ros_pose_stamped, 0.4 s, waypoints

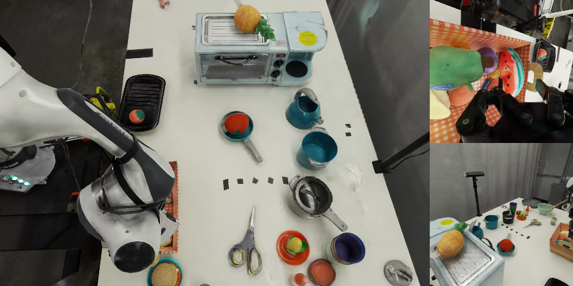R 383 -112 131, -15 65 -75, -6 75 66, 66. Camera 567 -390 919, 2 45 -89, 100 -5 0
pose: {position: {x: 0.3826, y: -0.1122, z: 0.1312}, orientation: {x: 0.057, y: -0.932, z: -0.352, w: 0.061}}
gripper: {position: 0.0662}

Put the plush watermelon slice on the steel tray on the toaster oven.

pose: {position: {x: 0.3774, y: -0.0743, z: 0.0797}, orientation: {x: 0.054, y: -0.935, z: -0.348, w: 0.051}}
